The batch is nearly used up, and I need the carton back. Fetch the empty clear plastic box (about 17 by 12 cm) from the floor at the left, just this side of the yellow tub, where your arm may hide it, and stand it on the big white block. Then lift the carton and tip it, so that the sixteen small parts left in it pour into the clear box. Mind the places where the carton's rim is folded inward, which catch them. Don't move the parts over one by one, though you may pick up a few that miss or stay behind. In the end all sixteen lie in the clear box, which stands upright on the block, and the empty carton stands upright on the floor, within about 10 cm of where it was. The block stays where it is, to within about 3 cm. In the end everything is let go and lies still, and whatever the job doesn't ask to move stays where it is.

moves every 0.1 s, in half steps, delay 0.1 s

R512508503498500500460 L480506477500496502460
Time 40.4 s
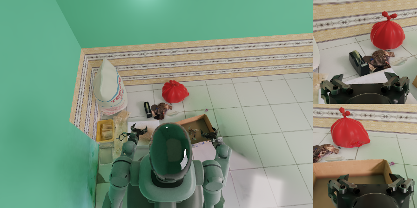C562 R601847377483558579597499522097e581796234 L465844386519556580597500477097e433791234

R524516506498498502460 L461512455498494504460
R524516504498498502468e541494507 L465514458496494502468e468468468
R528516504496500500487e544490505 L465508462498494502487e460466473
R526520504 L463510454500494504500
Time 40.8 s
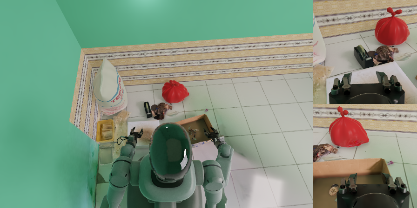C562 R605849379482559579597500523057e584796235 L459846379515558580598501481057e431787229

R522518504498498500500 L467514454498494504500
R522518504498498502500 L461512457498494504500
R526518506496498502500 L457510453500494504500e478460465
R526514506e533494514 L459514453498494504500e474460470
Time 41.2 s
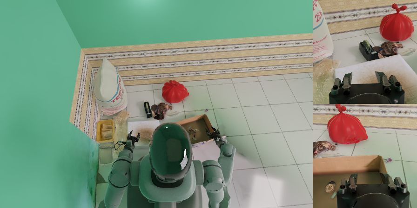C562 R609853379480560577597501524055e590796238 L452848370510558581599503485055e428781222

R526514504498498502500e531494512 L459516453496494504500
R524518504 L455516451498492504500
R524518504496498500500 L455518451498492504500
R524516504 L455522451496492504500
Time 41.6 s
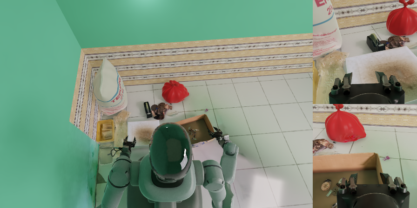C562 R615856381479562576597502525055e595795241 L442851359504559580599506490055e425772215

R526516506496498502500 L450526449496492504500e490466477
R522518504 L452526449498492504500e487466479
R524516506 L452530449498492504500
R524518504498498502500 L450532449496490504500
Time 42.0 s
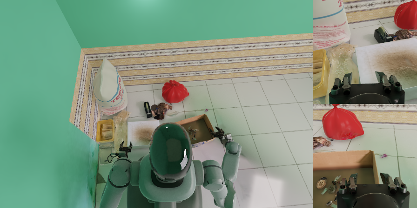C562 R620859382478563575597503526055e599795245 L433856350499560580600508495055e425766210

R524518504 L448532449496490504500
R526518504496500502500 L451532451496492504500
R522518504 L448536449496492506500e489480491
R524516506496498502500 L451536453496492504500e488482495
